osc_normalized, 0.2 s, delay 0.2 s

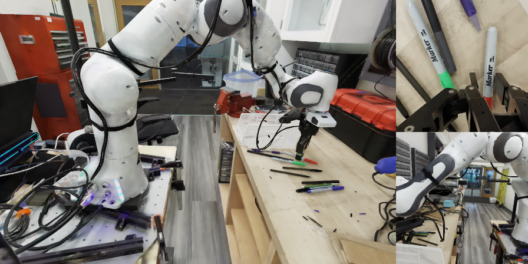R 671 188 17, -2 -1 -100, 67 74 -3, 28. Camera 209 -485 469, 3 89 -45, 100 -2 2

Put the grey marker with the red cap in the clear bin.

[0.001, 0.002, 0.001, 0.001, -0.002, -0.003, 0.38]
